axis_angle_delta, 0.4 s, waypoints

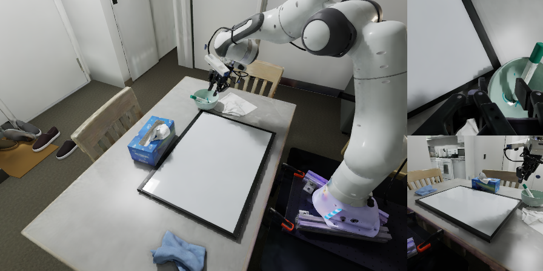R 637 -307 164, 34 23 -91, 87 -45 21, 40. Camera 259 565 799, 31 -63 -71, -90 -44 0

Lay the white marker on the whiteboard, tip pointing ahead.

position: 4.3 -6.1 -2.3; rotation: 0.37 -0.14 -0.92 11.7; gripper: 4.1
